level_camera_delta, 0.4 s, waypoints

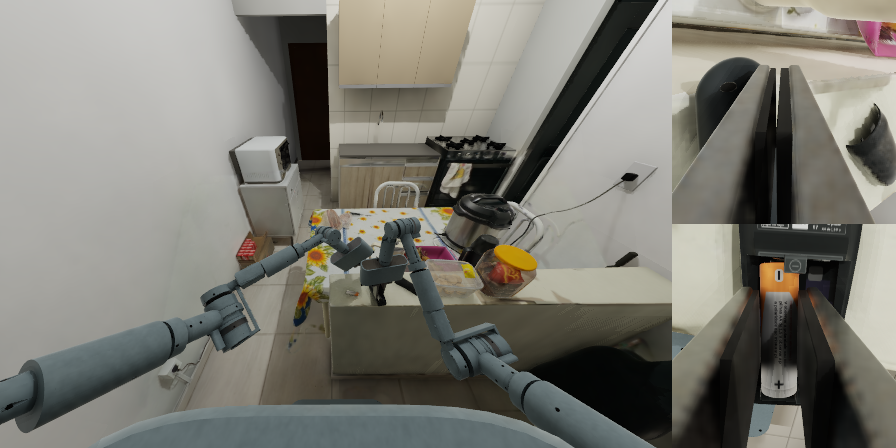R 156 653 410, 0 100 -3, 98 1 20, 13. L 144 663 538, 64 76 10, 75 -65 10, 1. Base. Camera 694, -1 61 79, 100 1 0

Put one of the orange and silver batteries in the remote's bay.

R501500500500500500514 L499502499499500502501
